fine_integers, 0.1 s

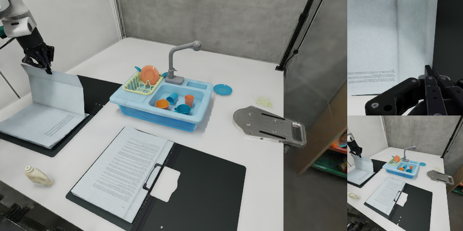R 632 355 187, 5 1 -100, 100 5 5, 2. Camera 223 -369 559, 67 29 -69, 39 -92 0
63198,35468,18736,21380,22568,692,158

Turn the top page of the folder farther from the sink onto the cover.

67794,37095,16218,21010,22754,787,35
